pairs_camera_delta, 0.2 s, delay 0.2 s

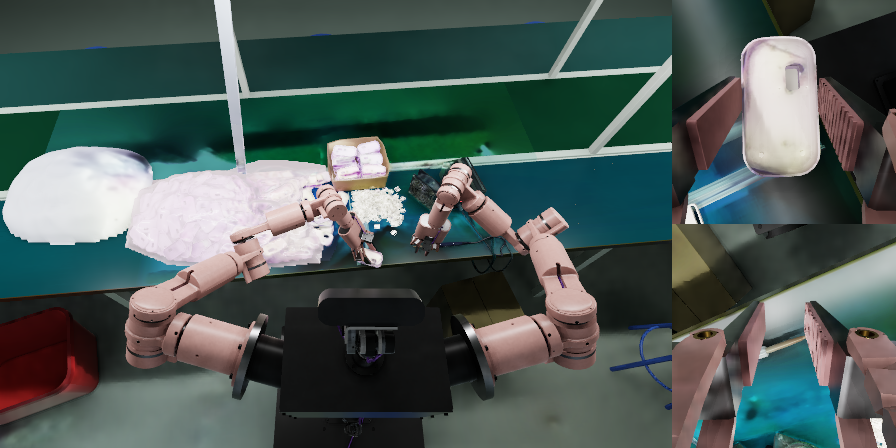R 283 87 1236, 0 48 88, -96 -26 14, 26. L 117 105 1284, 44 58 69, -35 82 -46, 47. Camera 1214, 0 -48 -88

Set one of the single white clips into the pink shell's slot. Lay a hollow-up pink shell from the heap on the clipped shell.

R: grip=-1 | L: position x=+3 y=+7 z=+12 rotation rx=-0.1 ry=-0.4 rz=-0.2 grip=-3
